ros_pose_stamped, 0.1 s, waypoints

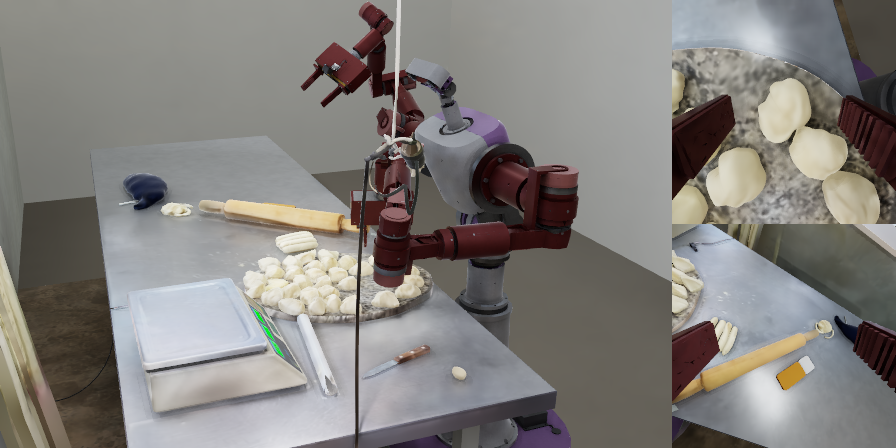R 261 -469 414, 77 3 -63, 32 -88 35, 92. L 213 -72 82, -12 -35 -93, -94 33 0, 71. Camera 978 1677 827, -32 -88 -34, -94 34 0
right_pose: {position: {x: 0.2609, y: -0.4686, z: 0.4141}, orientation: {x: 0.874, y: 0.228, z: 0.418, w: 0.091}}
right_gripper: {position: 0.0920}
left_pose: {position: {x: 0.2132, y: -0.0722, z: 0.0824}, orientation: {x: 0.567, y: -0.802, z: 0.109, w: 0.154}}
left_gripper: {position: 0.0705}

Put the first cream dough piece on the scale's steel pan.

right_pose: {position: {x: 0.2609, y: -0.4686, z: 0.4138}, orientation: {x: 0.875, y: 0.228, z: 0.418, w: 0.092}}
left_pose: {position: {x: 0.2158, y: -0.0719, z: 0.0652}, orientation: {x: 0.567, y: -0.802, z: 0.106, w: 0.153}}
left_gripper: {position: 0.0694}
